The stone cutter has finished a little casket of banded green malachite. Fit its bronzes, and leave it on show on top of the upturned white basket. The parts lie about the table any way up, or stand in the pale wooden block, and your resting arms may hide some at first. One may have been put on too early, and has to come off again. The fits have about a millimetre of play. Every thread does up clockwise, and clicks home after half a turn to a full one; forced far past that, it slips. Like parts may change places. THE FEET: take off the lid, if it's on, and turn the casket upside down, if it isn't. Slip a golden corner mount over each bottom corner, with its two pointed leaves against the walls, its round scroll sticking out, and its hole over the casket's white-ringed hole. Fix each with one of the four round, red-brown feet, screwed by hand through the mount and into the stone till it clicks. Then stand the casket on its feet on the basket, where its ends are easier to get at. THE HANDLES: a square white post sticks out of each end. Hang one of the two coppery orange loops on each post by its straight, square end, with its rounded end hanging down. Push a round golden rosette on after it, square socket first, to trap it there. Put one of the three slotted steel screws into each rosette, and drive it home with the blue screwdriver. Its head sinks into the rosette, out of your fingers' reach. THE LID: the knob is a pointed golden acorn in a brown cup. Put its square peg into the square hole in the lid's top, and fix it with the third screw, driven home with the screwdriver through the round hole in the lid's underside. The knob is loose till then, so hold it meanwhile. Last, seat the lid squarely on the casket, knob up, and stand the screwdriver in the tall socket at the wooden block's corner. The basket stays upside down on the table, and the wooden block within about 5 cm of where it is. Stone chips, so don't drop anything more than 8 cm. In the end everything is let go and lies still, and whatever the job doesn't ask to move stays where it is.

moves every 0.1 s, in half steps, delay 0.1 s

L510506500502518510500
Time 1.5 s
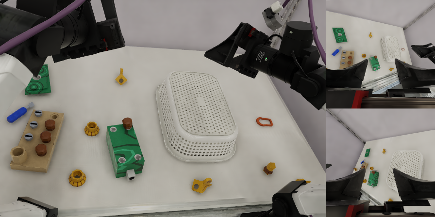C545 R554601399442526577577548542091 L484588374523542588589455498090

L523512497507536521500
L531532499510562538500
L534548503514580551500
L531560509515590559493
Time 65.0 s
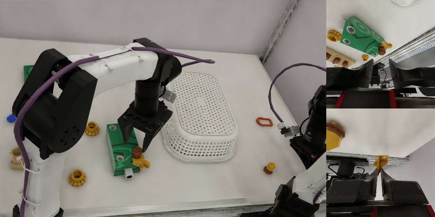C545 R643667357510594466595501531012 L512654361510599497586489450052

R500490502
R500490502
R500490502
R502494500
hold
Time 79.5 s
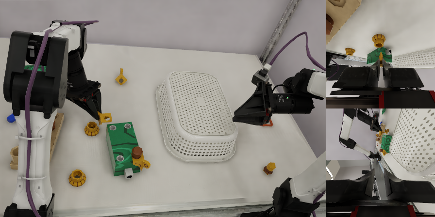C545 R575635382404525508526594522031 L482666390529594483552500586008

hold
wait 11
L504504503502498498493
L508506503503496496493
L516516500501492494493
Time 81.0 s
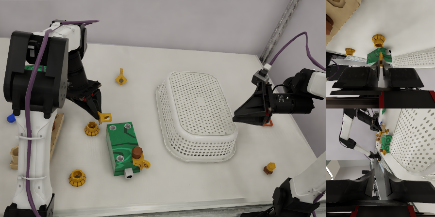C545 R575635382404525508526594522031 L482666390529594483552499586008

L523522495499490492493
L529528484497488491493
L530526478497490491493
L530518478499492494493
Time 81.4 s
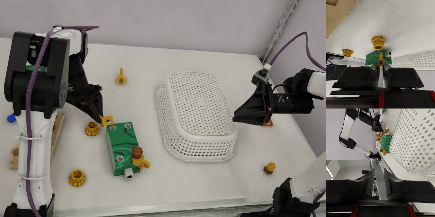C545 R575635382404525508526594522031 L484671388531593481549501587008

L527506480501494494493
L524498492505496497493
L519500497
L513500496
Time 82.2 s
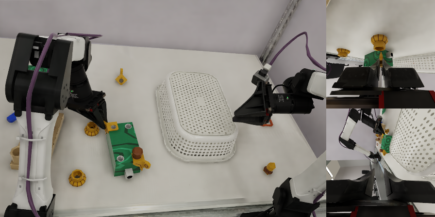C545 R575635382404525508526594522031 L487672386533592481547501588008

L507502493
L507502493
L507502493
L507502495
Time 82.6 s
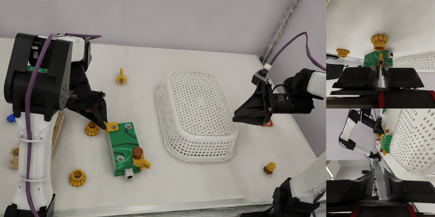C545 R575635382404525508526594522031 L487672386533593483546499589008

L505502495
L503502496
hold
hold
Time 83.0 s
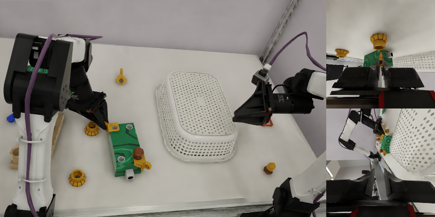C545 R575635382404525508526594522031 L488672386534593483546499589008

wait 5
L503502496496504497493
L505502497496504497493
L507502497496506497493
L509502497496506497493
L507502497496506497533
L504502499496504497533
L500502500496504497529
L495498503
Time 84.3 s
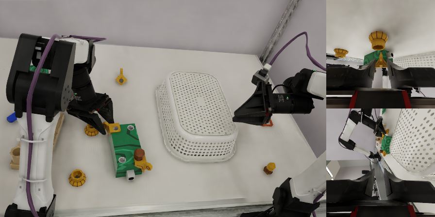C545 R575635382404525508526594522031 L490673385533592482548500588039

L493494505
L493494505
L495492507
L491480503500500498500
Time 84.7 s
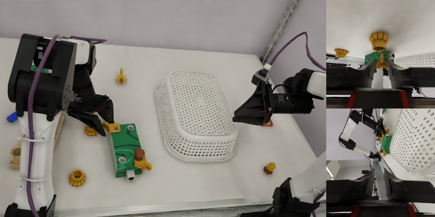C545 R575635382404525508526594522031 L490673384534592480550501587039

L489472494496500499500
L480454497
L473438502
L472442510500500500500
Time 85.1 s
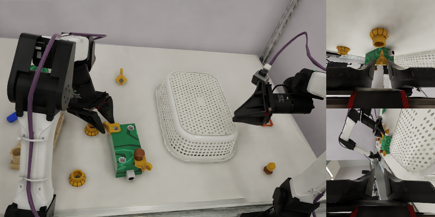C545 R575635382404525508526594522031 L489668385534592479550501586039

L474454510504502503500
L458478499507510509500
L438494494511518518500
L387496495523532532510
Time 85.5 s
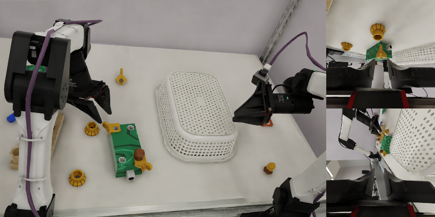C545 R575635382404525508526594522031 L486663387534592480552499585039

L345490496534542544510
L316480498541544549514
L306468500549542552508
L342484502544532543508
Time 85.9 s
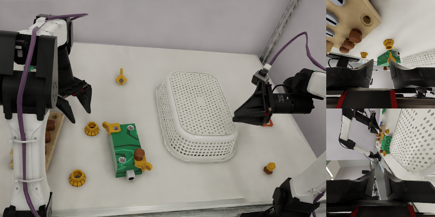C545 R575635382404525508526594522031 L463662386516598489566498575055

L380504506535522534500
L433524504521512521500
L467534501510504514500
L483522503509502509500
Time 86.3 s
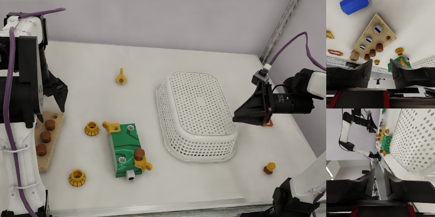C545 R575635382404525508526594522031 L451664383506600496572498570058

L487510508511500510500
L486502512511500510500
L486500512511500510500
L486498510509500509500
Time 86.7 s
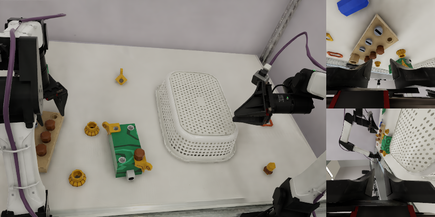C545 R575635382404525508526594522031 L451665383506600496572498569058

L487498508509498509500
L489496506509498507500
L491494505507498505500
L495492505506498503500
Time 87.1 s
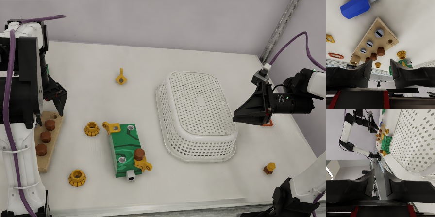C545 R575635382404525508526594522031 L450666384504600498572499569058

L497494506
hold
hold
hold
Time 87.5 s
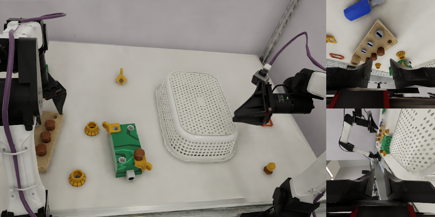C545 R575635382404525508526594522031 L449665384502600500572498569058

L498500500500520502500
L496500497500542502500
L496500497501576504494
L496500501501600506494
L501500504501606506491
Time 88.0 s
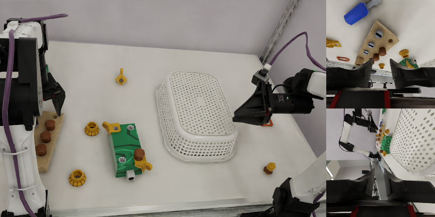C545 R575635382404525508526594522031 L448665383501600500586499552053

L507500509501602504495
L509500509502572502500
L507500509502548502500
L507500509502526502500
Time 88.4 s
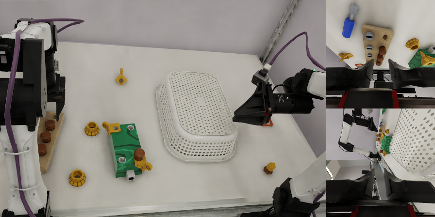C545 R575635382404525508526594522031 L449665383500600500598500518049

L505500509502516500500
L505500507502510500500
L505500507502508500500
L507500507500508500500
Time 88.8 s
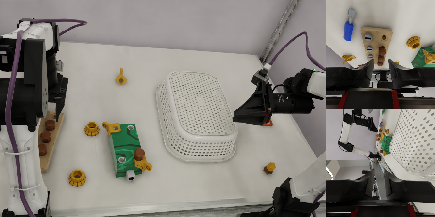C545 R575635382404525508526594522031 L449665383500600501599500511049

L505500507500506500500
L505500505
L501500504
hold
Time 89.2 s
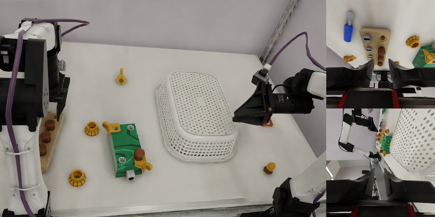C545 R575635382404525508526594522031 L450665384499600501600500509049

hold
hold
L500504498
L500504498
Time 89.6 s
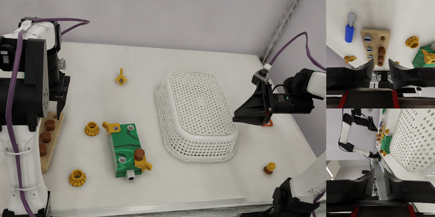C545 R575635382404525508526594522031 L450664385499600502600500509049

L500504498
L501504496
L501504496
L501502496
L501502496
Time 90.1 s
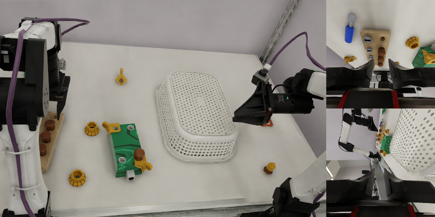C545 R575635382404525508526594522031 L450665385499600502600500508049

L502516502502502498500
L503528507
L501542506
L502552502
L502554498
L503548496
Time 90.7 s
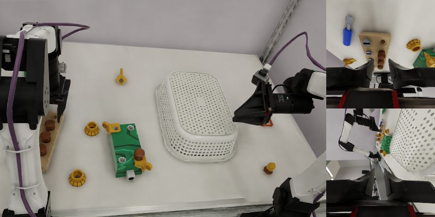C545 R575635382404525508526594522031 L450670385499600501600500508049

L503536496500502498500
L503528496
L502520498
L503516496
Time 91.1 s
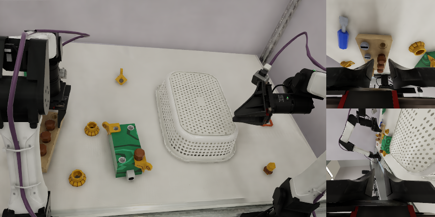C545 R575635382404525508526594522031 L450673384499600501600500508049

L503512496
L503512494
L503512494
L503510494
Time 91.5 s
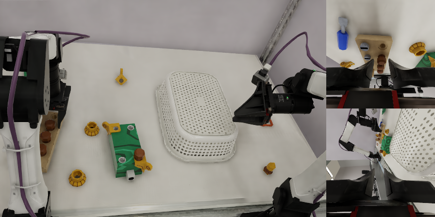C545 R575635382404525508526594522031 L450674384499600501600500508049

L500504498
hold
hold
hold
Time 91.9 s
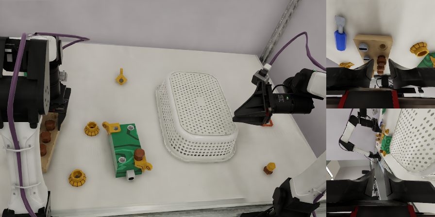C545 R575635382404525508526594522031 L450675384500600501600500507049

hold
hold
L500498500500498500460
L500498500500498500460
L500498500500498500463
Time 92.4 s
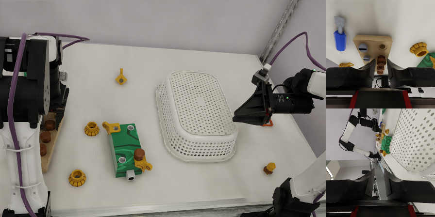C545 R575635382404525508526594522031 L450675384500600501600500507032

L498498500500498502475
L498498500500498500475
L498498500500498500475
L502486490496498499490
L503474482492496501490
L511448479490484500490
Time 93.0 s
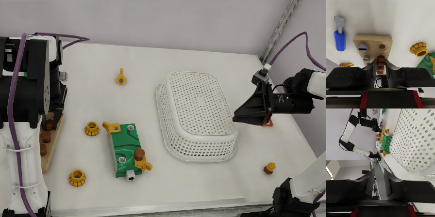C545 R575635382404525508526594522031 L450675384500600501600500507026

L519422483492470501490
L555408484494438501490
L587404487496412501490
L619406488500392502490
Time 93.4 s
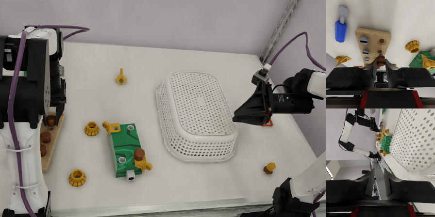C545 R575635382404525508526594522031 L455667383500600497596500527026

L633408490500380502490
L635416493502372502490
L634420499502370500490
L631436502506376499490
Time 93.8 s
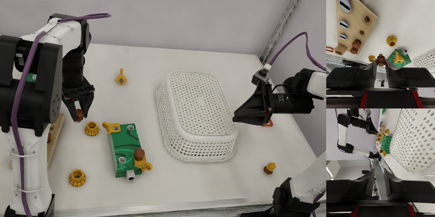C545 R575635382404525508526594522031 L476657383500600498571501570026

L631448506509382497490
L607476504509410497490
L582496505509436497490
L541512498504464499490
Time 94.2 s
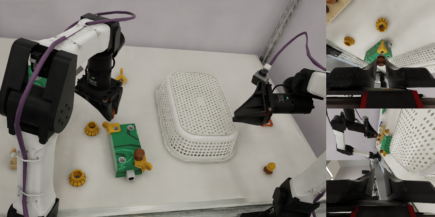C545 R575635382404525508526594522031 L494654383501600500537500593026

L513522492500484500490
L501512494500492500490
hold
L502492502
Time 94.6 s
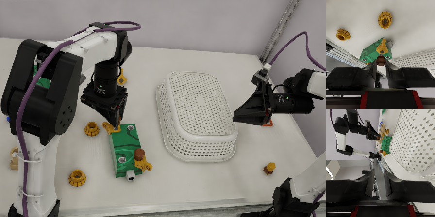C545 R575635382404525508526594522031 L495658381500600498531502595026

L502492502
L500492500
L500492500
L500492500
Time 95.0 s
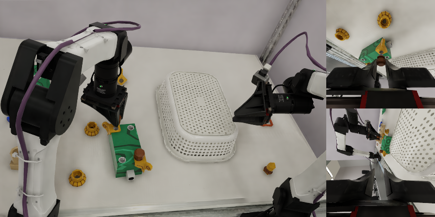C545 R575635382404525508526594522031 L495658382500600498530501595026

L500494500
hold
hold
hold
